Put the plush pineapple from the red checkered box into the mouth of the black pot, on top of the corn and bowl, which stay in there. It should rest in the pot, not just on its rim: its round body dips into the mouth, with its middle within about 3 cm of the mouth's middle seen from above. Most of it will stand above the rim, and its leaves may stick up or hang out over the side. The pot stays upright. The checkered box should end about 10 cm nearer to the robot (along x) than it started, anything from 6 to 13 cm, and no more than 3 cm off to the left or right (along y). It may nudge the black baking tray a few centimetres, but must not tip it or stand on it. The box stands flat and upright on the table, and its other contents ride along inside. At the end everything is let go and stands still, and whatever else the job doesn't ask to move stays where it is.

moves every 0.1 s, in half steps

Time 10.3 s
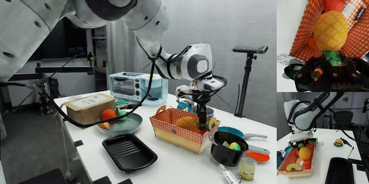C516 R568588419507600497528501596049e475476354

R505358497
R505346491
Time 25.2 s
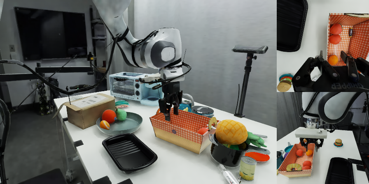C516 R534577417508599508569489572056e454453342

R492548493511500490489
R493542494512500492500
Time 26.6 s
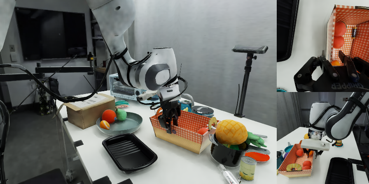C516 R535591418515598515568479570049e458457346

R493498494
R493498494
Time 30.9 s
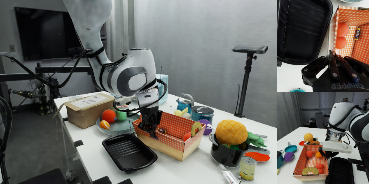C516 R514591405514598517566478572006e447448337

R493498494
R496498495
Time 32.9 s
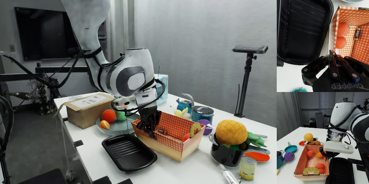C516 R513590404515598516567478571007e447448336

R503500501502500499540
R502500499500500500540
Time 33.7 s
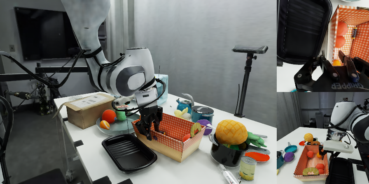C516 R513590404516597517567477570049e446448336

R496504502
R498504501
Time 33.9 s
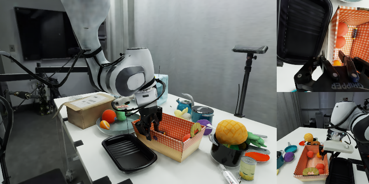C516 R513590404515597517567477570049e446448336

hold
hold
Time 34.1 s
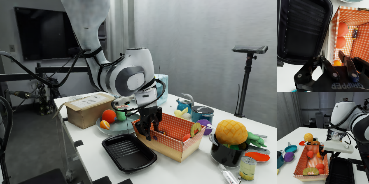C516 R513590404515597517567478571049e447448336

hold
R495458494
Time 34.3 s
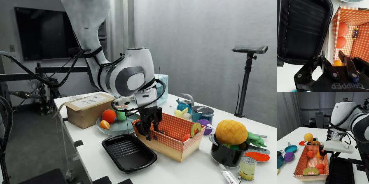C516 R513590404515598517567478571049e446448335

R488414488
R483370482
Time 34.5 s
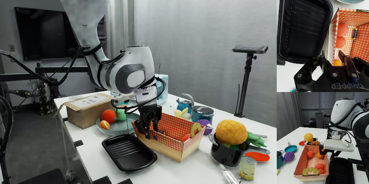C516 R512586404514598516567479571049e444446333

R479340474
R481374473
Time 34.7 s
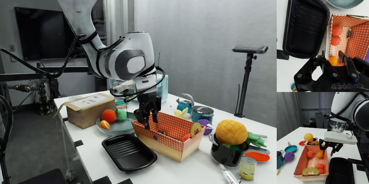C516 R511575404513598517566479572049e439444326

R484420474
R487466477
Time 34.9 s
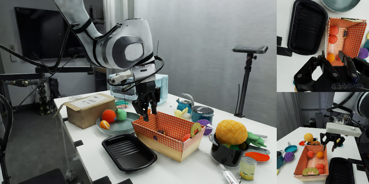C516 R510569403514597518566478572049e435442321

R492494482
R496502486
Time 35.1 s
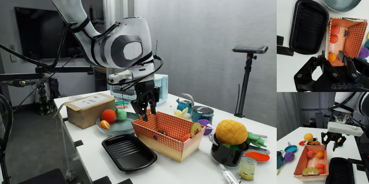C516 R509569401514598517566478572049e434442320

R498498492
R499494498
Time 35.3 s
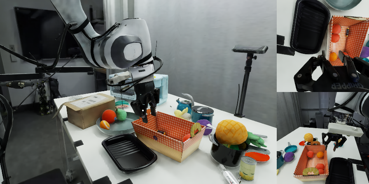C516 R510569400514598516567479571049e434442319

R499492503
R500492504
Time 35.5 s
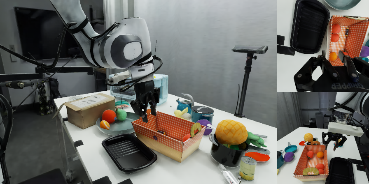C516 R509569400515598516567478571049e434441319

R500496504
hold
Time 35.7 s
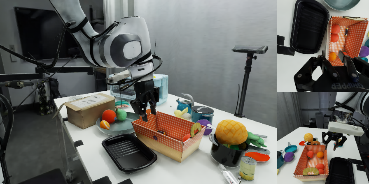C516 R509568401515598517567478571049e434441318

hold
hold
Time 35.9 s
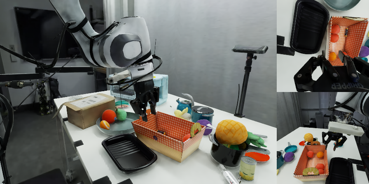C516 R509568401515598517567478571049e434441318

hold
hold
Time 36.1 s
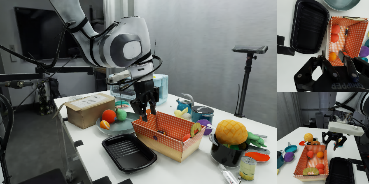C516 R509568401515598517567478571049e434441318

hold
hold
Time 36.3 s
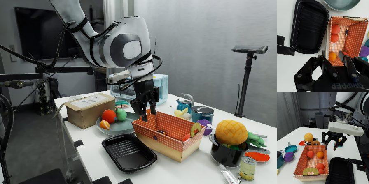C516 R509568401515598517567478571049e434441318

hold
hold
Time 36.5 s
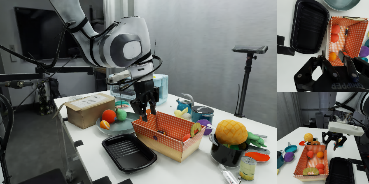C516 R509568401515598517567478571049e434441318

hold
hold
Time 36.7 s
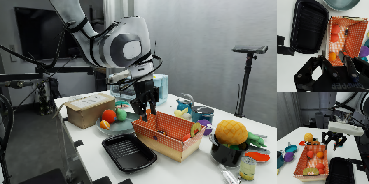C516 R509568401515597517567478571049e434441318

hold
hold
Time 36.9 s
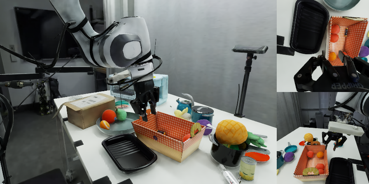C516 R509568401515597517567478571049e434441318

done
